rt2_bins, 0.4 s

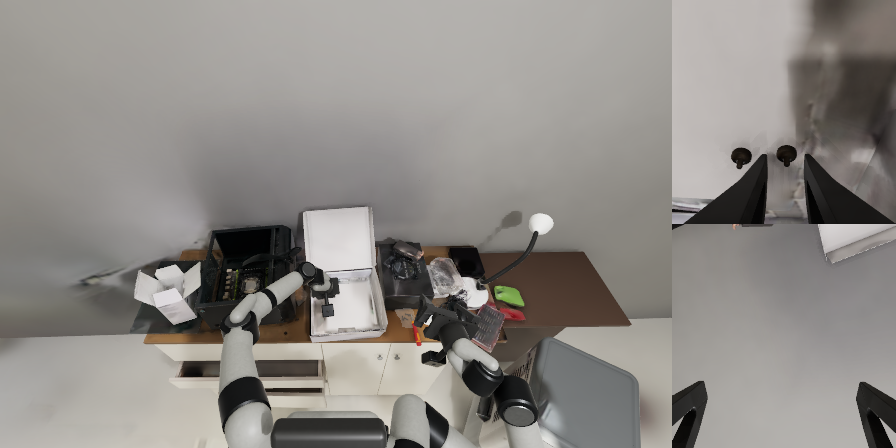R 283 -253 436, 93 2 -37, 10 94 31, 89. L 523 52 39, 17 2 -98, -14 99 -1, 21. Camera -73 -32 1127, 66 4 -75, 2 -100 -3

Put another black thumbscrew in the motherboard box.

0 128 128 128 128 128 128 2 127 126 133 127 128 128 194
